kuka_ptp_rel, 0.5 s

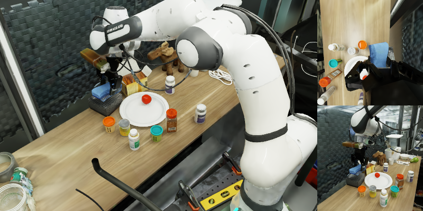R joints 6 37 3 -89 15 124 82, 681 158 144, -5 26 -97, 99 15 -2, 54. Camera -209 529 995, 58 -41 -71, -58 -82 0

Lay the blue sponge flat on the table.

PTP_REL {A1 0.52, A2 -1.68, A3 0.25, A4 -3.37, A5 0.30, A6 1.83, A7 0.26}
GRIP(13.5)
